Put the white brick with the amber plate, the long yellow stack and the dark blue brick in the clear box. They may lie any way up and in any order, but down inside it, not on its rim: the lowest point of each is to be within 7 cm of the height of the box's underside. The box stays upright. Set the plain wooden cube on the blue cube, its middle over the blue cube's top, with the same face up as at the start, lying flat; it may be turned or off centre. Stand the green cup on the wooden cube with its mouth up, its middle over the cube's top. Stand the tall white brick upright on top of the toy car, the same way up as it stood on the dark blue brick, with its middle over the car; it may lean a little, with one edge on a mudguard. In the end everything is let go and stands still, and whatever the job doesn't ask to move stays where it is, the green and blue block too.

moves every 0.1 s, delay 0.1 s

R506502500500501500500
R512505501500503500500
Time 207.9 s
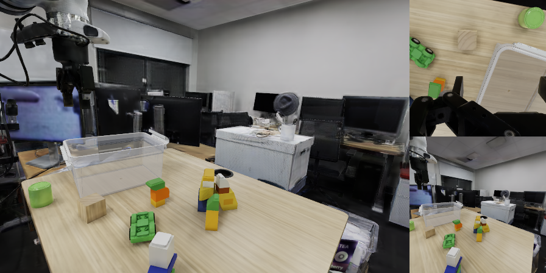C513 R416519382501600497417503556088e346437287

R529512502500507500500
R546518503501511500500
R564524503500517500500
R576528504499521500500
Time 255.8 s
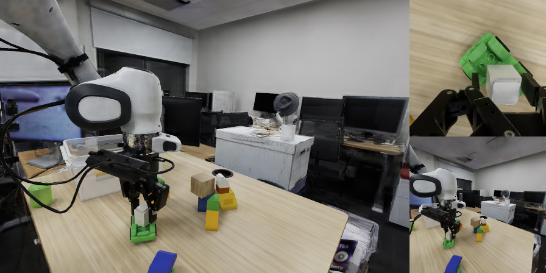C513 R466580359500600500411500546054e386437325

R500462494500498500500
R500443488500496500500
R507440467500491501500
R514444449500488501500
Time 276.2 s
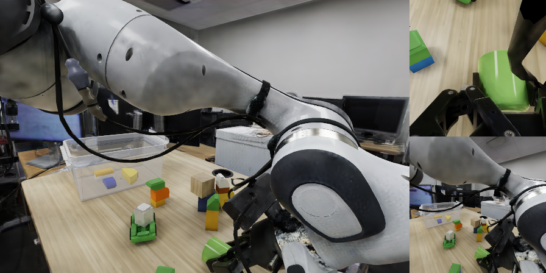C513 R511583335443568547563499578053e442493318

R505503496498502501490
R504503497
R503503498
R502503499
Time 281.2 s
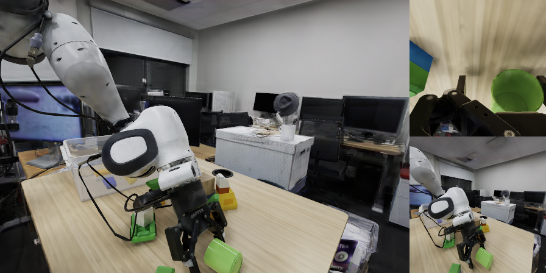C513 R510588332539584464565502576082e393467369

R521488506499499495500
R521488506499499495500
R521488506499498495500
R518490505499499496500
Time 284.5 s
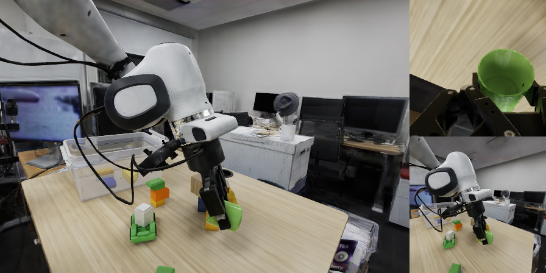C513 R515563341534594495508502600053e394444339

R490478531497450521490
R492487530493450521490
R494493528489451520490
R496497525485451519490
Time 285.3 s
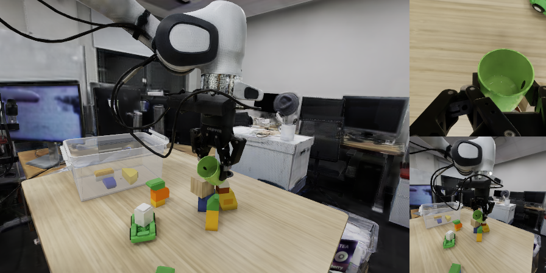C513 R507549359496600495419500558053e398445336

R504495518475452509490e515521527
R503492519474453506490e506515524
R502490520474453503490
R501488520474453500490
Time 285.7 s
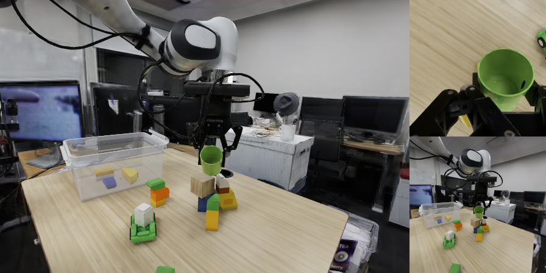C513 R507545365498596471401502511053e400449342

R500488520475453498490
R498488522476453495490
R496490522478452493490
R493493522480452491490
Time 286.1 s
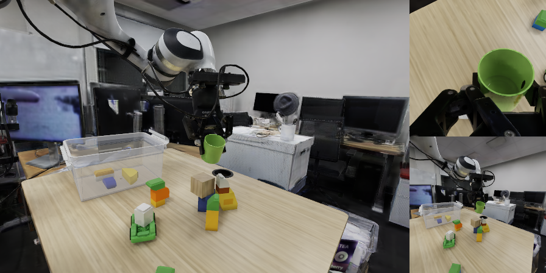C513 R508539373521585451407502463053e395448345

R490497523482451489490
R487503523485451488490
R484509524487450487490
R482522520491456488490
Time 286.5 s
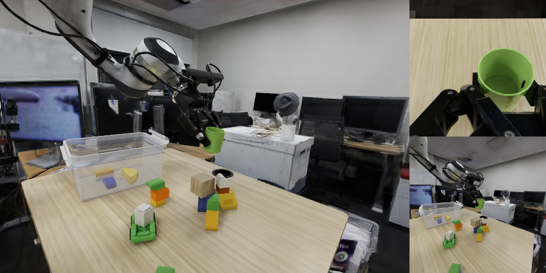C513 R510535381557568454437501423053e388443342

R481533517494462489490
R482540510497475494490
R485543505500486498490
R489538504501493500490
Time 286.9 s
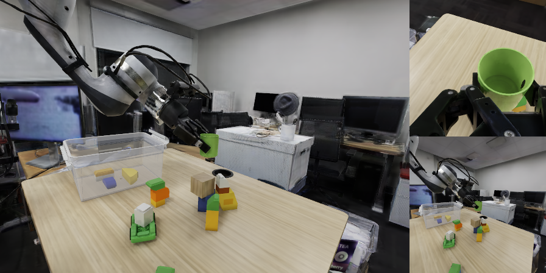C513 R507541386578557473468499405053e385440337

R494533504501496500490
R496526504
R498520504
R498515504
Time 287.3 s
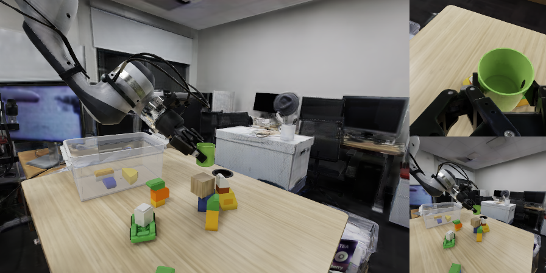C513 R506548386579557476471499404053e386441338

R498512504
R498511504
R499511504
R499511502
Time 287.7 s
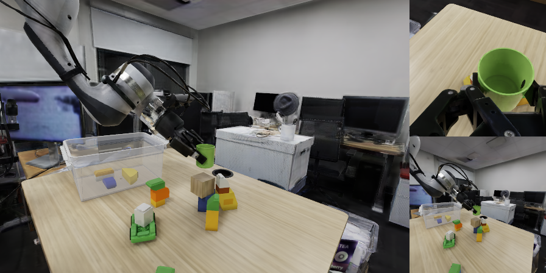C513 R506549386579557477472500404053e386441339

R499508501
R499505500
hold
hold
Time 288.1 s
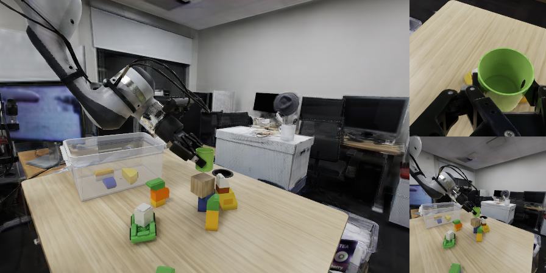C513 R505552387579557478473500404053e386442341

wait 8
R501502501
R502507502
R502512502
R503517502
R503520501
R503520501
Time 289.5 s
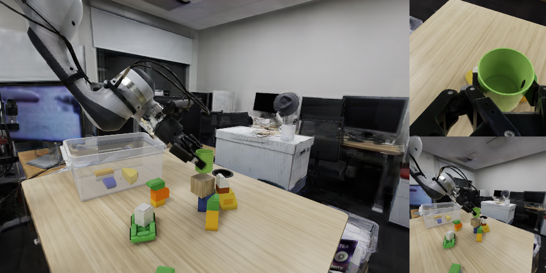C513 R505553387579557478473500404053e387443342

R504515501
R505510502
R505506502500501500522
R506504503500501500522
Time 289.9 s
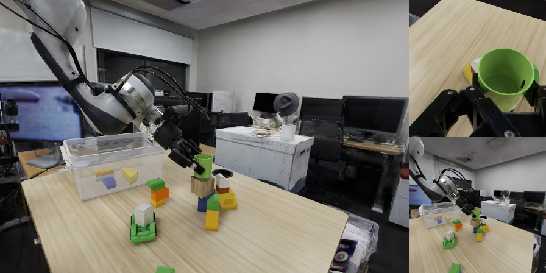C513 R505557387579558478473500404053e387444344

R504504502500501500522
R502504501500501500514
R499499501
R496493502
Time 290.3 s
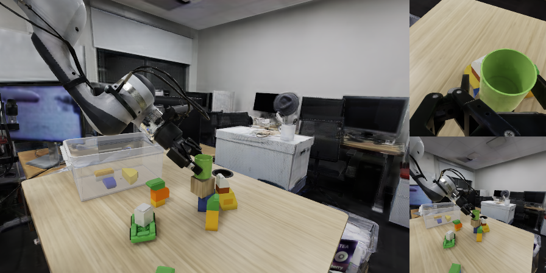C513 R505557387579558478473500404075e387444344

R488476504
R480460506
R472447505
R465442502
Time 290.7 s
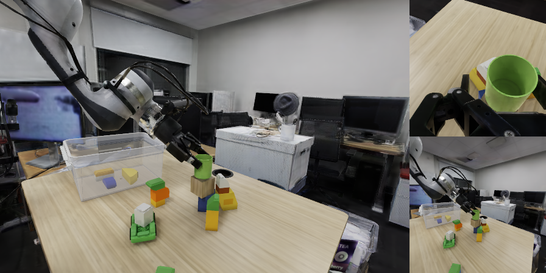C513 R504551390580557479473502404075e385442341

R466453497497501502500
R470466493497501503500
R477483490497501503500
R484494489497502503500
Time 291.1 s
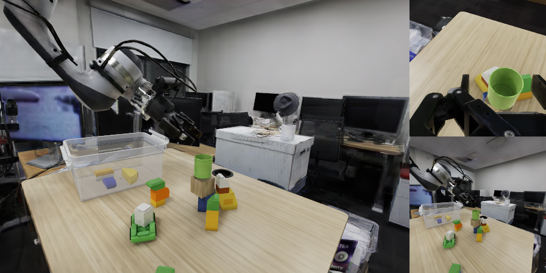C513 R498536393581556481474504403075e380437331

R488501490496502503500
R490502491496502503500
R490502492496502502500
R491501493496502502500
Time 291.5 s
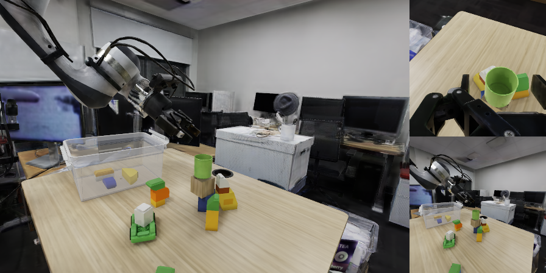C513 R496535392580557480474503403075e379436329

R492501494497502502500
R494500496
R497499497
R499499499
